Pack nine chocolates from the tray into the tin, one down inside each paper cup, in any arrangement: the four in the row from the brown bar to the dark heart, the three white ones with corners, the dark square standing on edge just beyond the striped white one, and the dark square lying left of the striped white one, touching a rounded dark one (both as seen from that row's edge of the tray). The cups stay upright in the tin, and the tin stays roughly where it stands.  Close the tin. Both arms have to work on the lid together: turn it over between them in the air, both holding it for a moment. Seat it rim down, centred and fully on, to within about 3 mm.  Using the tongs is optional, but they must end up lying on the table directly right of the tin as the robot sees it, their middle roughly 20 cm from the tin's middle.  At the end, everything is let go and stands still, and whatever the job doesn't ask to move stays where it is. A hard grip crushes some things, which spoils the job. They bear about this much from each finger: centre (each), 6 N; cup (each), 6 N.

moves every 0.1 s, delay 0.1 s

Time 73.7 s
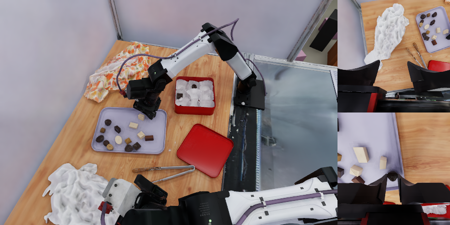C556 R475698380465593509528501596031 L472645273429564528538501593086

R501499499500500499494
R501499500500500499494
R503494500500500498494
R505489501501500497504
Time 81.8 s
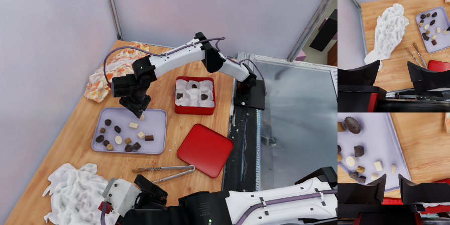C556 R463689377468594514545502589038 L472645273429564528538501593086

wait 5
R498503500
R496506501500499502500
R496512501
R497517501
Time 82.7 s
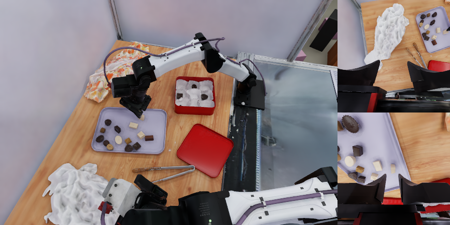C556 R463690377468594514545502589038 L472645273429564528538501593086

R499520501
R498518501
R497512500500499502500
R497508500
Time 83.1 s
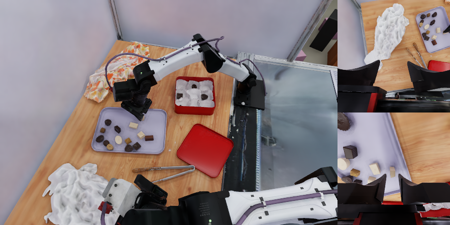C556 R464696378469594515545501589038 L472645273429564528538501593086

R497504500
R499504501
R500503501
R500503502
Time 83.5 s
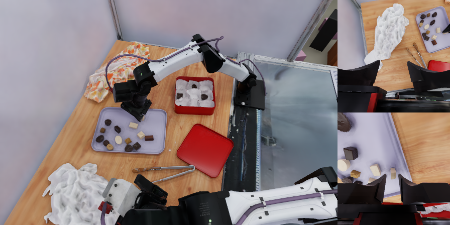C556 R463696377468594514545502589038 L472645273429564528538501593086

R500502502
R500502502
hold
hold
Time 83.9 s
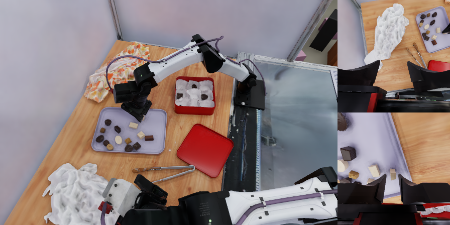C556 R464698377469594515545501589038 L472645273429564528538501593086

R498496501500499501494
R499495500500499501494
R499495500500500501488
R499495500500500500488
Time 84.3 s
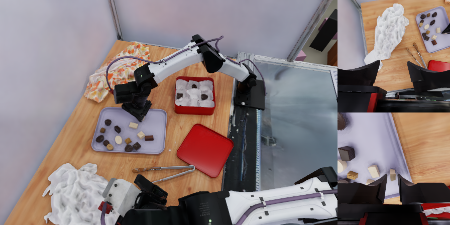C556 R464698378468594515544501590032 L472645273429564528538501593086

R499495500500500500488
R499495500500500500488
R499495500500500500489
R499496500500500500491
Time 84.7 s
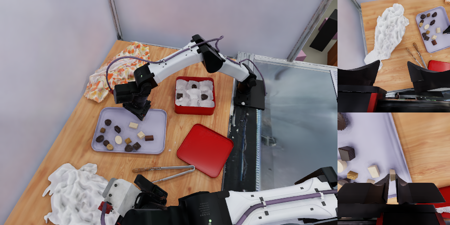C556 R463698378468594515544501590016 L472645273429564528538501593086

R501497500500500500492
R502499501500500500495
R502500501500500500495
R505495502500500498504
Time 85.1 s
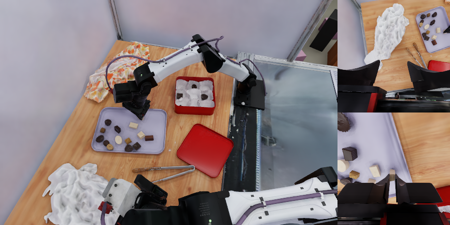C556 R463697377468593514544501590014 L472645273429564528538501593086

R508489503501500497500
R508469503501500497500
R505449501
R504436502499499502500
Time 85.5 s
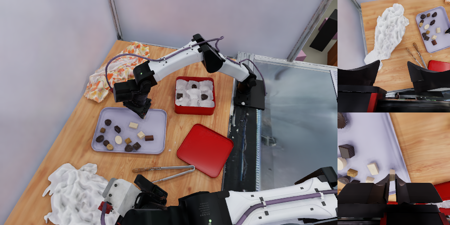C556 R464693378470594515544500590014 L472645273429564528538501593086

R509438504499498502500
R534463517500495500500
R551475526500493500500
R568485534499490501500
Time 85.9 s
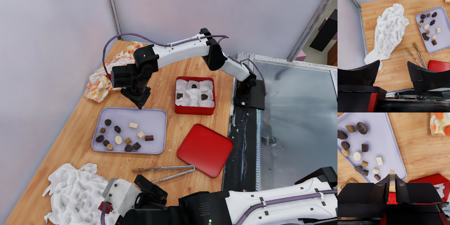C556 R469678381468594515542500591014 L472645273429564528538501593086

R562485533497489506500
R558494530496487507500
R560502529496486504500
R562507528496485503500
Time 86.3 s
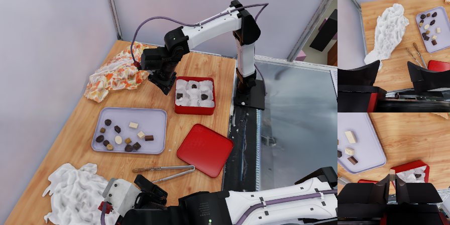C556 R494673395469594514535498594014 L472645273429564528538501593086

R564507529496485502500
R566506529496485502500
R567505529497484501500
R564506528497484501500
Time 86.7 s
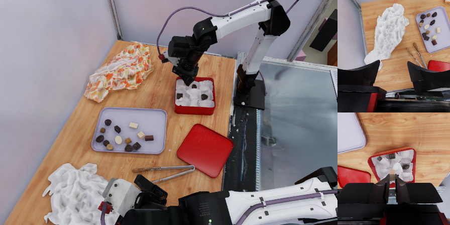C556 R518673408467594509525499597014 L472645273429564528538501593086

R563508528497484500500
R550516522498486499500
R539525515499487498500
R522536503498488496500
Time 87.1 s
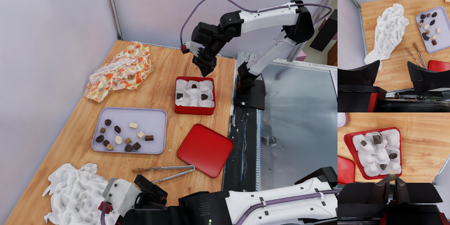C556 R535673419461592507517499599014 L472645273429564528538501593086

R510543497498491496500
R500536495497494498500
R495528494497496500500
R492517494497497501500
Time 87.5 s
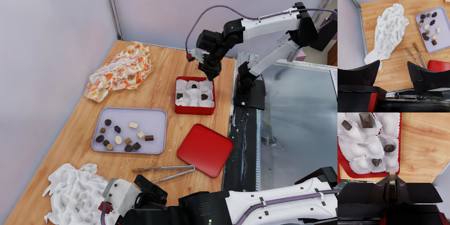C556 R542682421466594506510497599014 L472645273429564528538501593086

R493513494496498501500
R495511494496498500500
R496511494496498499500
R497511494496498499500
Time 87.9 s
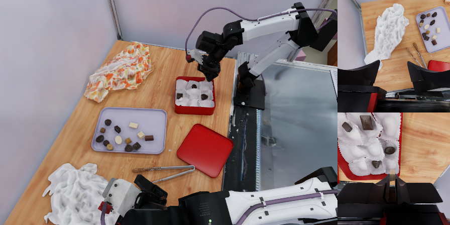C556 R541683421464593506509498600014 L472645273429564528538501593086

R497511494497499499500
R498509495497499499500
R498504496
R498501497
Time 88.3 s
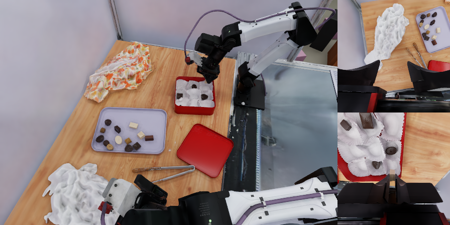C556 R541686420465594503508499600014 L472645273429564528538501593086

hold
hold
hold
hold
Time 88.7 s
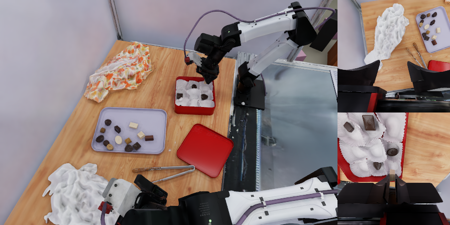C556 R540686420464593502508501600014 L472645273429564528538501593086

R500503500
R499505501
R499510501500500500500
R498513501
R497515500
R496515499
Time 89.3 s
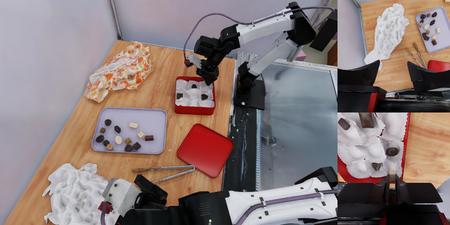C556 R541689419466594502508501600014 L472645273429564528538501593086

R495514499
R496513500
R496509500
R497505500
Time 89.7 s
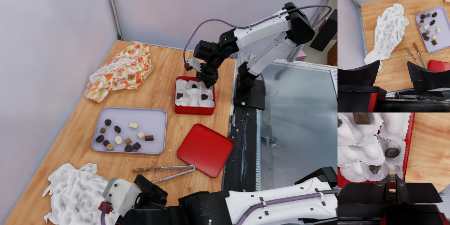C556 R541694419466594502508501600014 L472645273429564528538501593086

R497501500
R498500500
R499500500500501500514
R500500500500501500507
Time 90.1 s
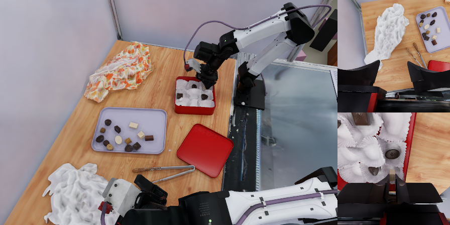C556 R541695419465594502508501600015 L472645273429564528538501593086

R502496500500501498505
R505493500
R506476500500501497500
R506459500500500497500
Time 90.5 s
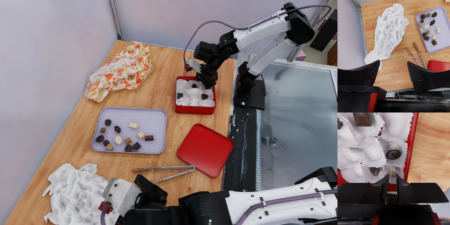C556 R541695419466594501508501600021 L472645273429564528538501593086

R498446499501501500500
R492443499501501502500
R478461488501502503500
R465477479502504503500
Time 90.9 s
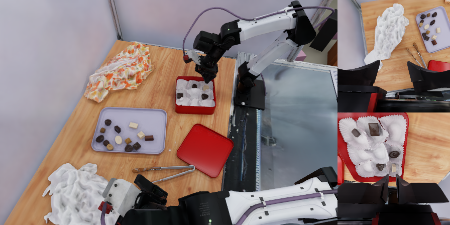C556 R537681419462593501508502600021 L472645273429564528538501593086

R448491468502506503517
R434494464502509505517
R421491462501511509513
R416488461501512512500
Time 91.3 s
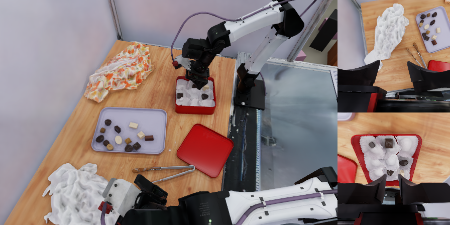C556 R525681408466594502507500600037 L472645273429564528538501593086

R416488460501512513500
R417488460501511512500
R419489461502511511500
R420489461502511511500
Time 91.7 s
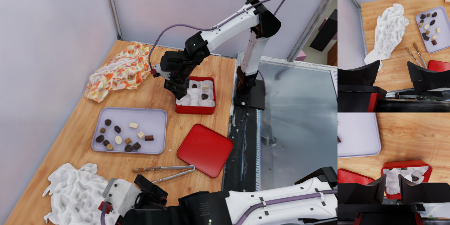C556 R502681394461592505514500599038 L472645273429564528538501593086

R422490461503511510500
R424492461503510509500
R427500463503510508500
R432510465504509506500
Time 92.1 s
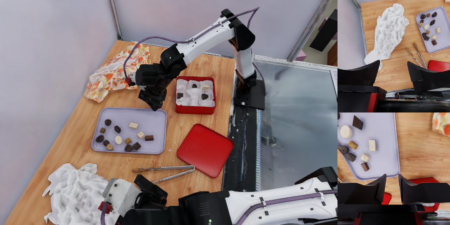C556 R476681379452588508521503598038 L472645273429564528538501593086

R445517472504508504500
R455520477504507503500
R476512488503506502500
R487503495503505502500
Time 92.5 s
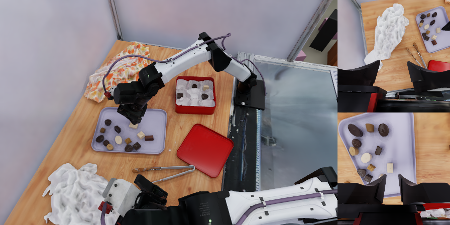C556 R457689368449585511526503597038 L472645273429564528538501593086

R497494501503504502500
R497489502503503502500
R498490502503502502500
R499491501503502502500
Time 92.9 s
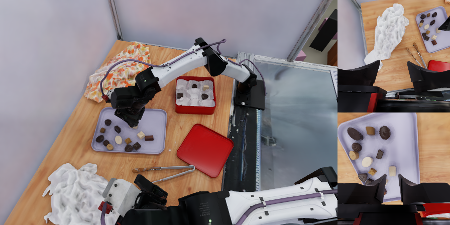C556 R455691367449585512528503596038 L472645273429564528538501593086

R500493502503502501500
R500493502503502501500
R499494501
R499496501
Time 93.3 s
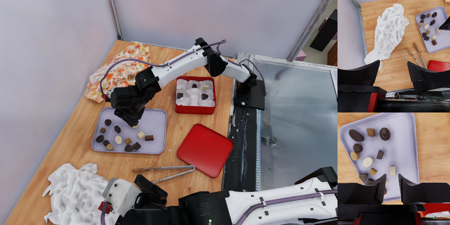C556 R455689367448585514529502596038 L472645273429564528538501593086

hold
R501502501
R501502501
hold
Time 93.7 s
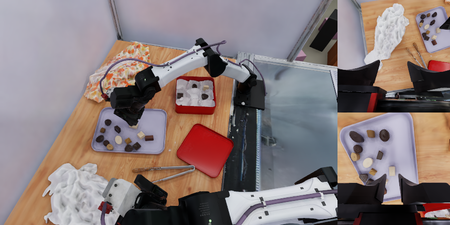C556 R455689368448584515530501596038 L472645273429564528538501593086

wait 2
R498503498
R498507497499500502500
R498513497
R498519497
R498520497
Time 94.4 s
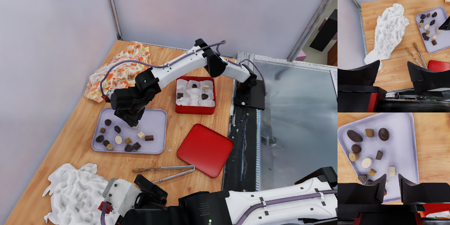C556 R455691368449584516530500595038 L472645273429564528538501593086

R496519497
R497515497499500502500
R498513498
R498508498
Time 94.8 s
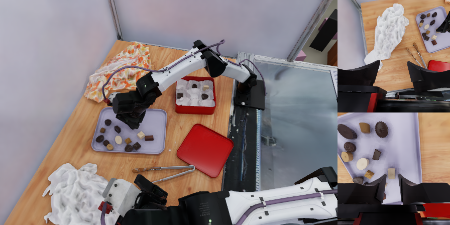C556 R455696367449584516530500595038 L472645273429564528538501593086

R499508499
R500507499
R500507499
R500506499
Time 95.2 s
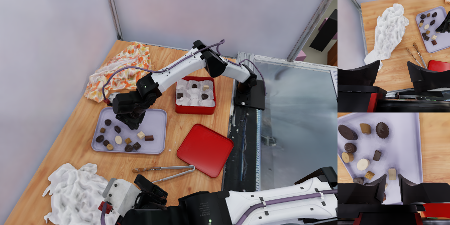C556 R455696367448584515530501595038 L472645273429564528538501593086

R500506499
R500505499
R500503499
R499501499500500500494
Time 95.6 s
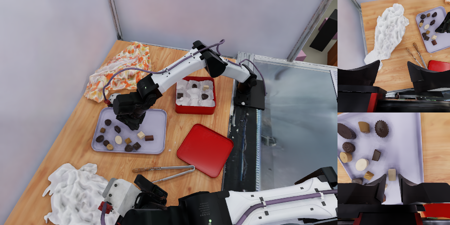C556 R455697367448584515530501595038 L472645273429564528538501593086

R500501500500500500494
R501501500500500499488
R500501501500500499488
R501501501500500499488
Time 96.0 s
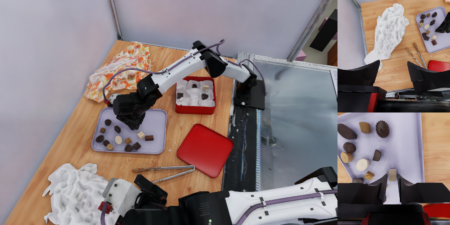C556 R455698367448584515530501595028 L472645273429564528538501593086

R500500500500500499488
R500499500500500500488
R500499500500500500494
R500499500500500500494
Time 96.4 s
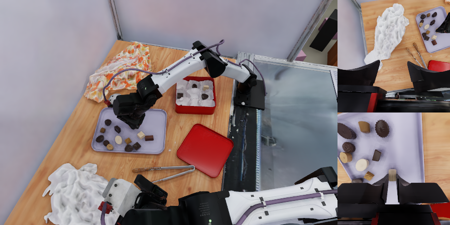C556 R455698367448584515530501595022 L472645273429564528538501593086

R503494501500500498494
R506489503501500497504
R506468503501500497500
R505448502
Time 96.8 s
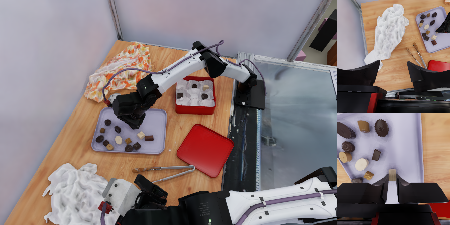C556 R456697367449585516530500595022 L472645273429564528538501593086

R506434506499500501500
R510432511498500503500
R532454530
R545460546498500502500
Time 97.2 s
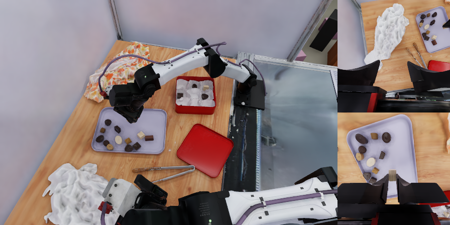C556 R456684367448584515530501595022 L472645273429564528538501593086

R557465558498500504500
R550465562496500508500
R545470561496499510500
R547479558496497509500
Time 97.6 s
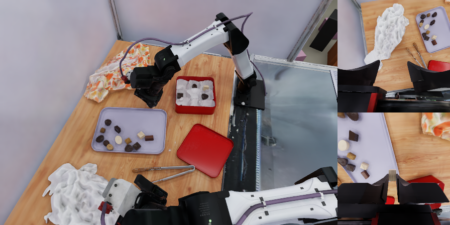C556 R477680386454587519533497594022 L472645273429564528538501593086

R551485557497496507500
R552486556497496507500
R549486555497496507500
R548487554498496507500
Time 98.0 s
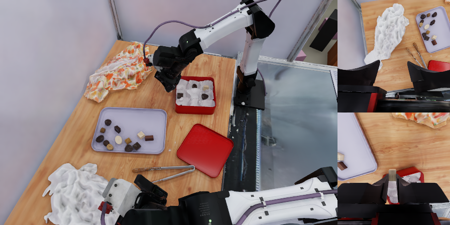C556 R496678406454587519535499594022 L472645273429564528538501593086

R537496543499495507500
R526504533500494506500
R512518516500493505500
R502527506500494505500
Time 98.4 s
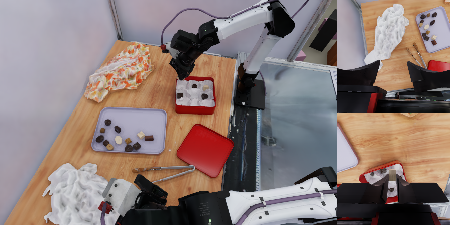C556 R509679421452586519537500593022 L472645273429564528538501593086

R498523500499495504500
R496516500499496504500
R493506500499497505500
R495503500499497504500
